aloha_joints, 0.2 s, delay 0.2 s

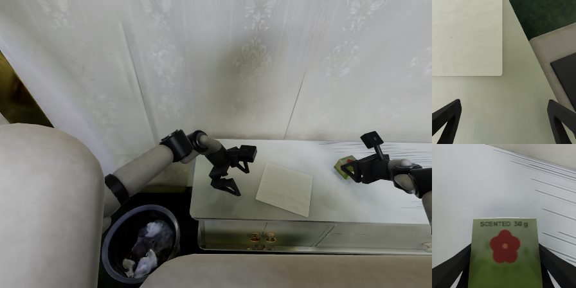R joints 18 38 25 -114 10 42 -43, 510 -388 486, 67 25 -70, 34 -94 0, 56. L joints -17 35 -38 -107 -12 11 -77, 429 -16 512, -26 -63 -74, -93 38 0, 84. Torso joints 322. Base. Camera 67 58 1044, 70 0 -72, 1 -100 0
[-0.297, 0.608, -0.657, -1.875, -0.209, 0.200, -1.341, 0.94, 0.312, 0.663, 0.431, -1.994, 0.181, 0.739, -0.751, 0.62, 0.322, 0.000, 0.000, 0.000]

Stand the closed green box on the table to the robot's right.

[-0.315, 0.529, -0.773, -1.904, -0.311, 0.330, -1.300, 0.84, 0.302, 0.649, 0.399, -1.940, 0.162, 0.699, -0.741, 0.59, 0.322, 0.000, 0.000, 0.000]
